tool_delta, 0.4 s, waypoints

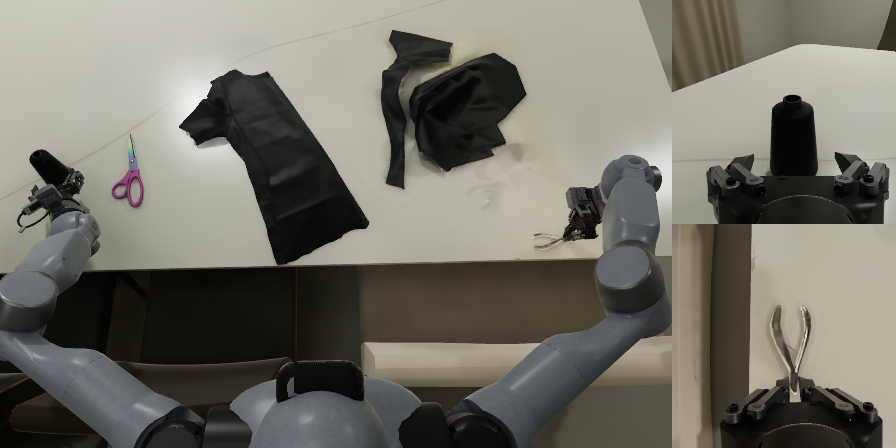R 581 1249 527, -5 100 -1, -7 0 100, 11. L -742 1190 678, -53 42 74, 81 1 58, 89. Camera 1259, -1 91 41, 100 1 0

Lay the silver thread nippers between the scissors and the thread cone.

R503500481500500500489 L500500499500500500501
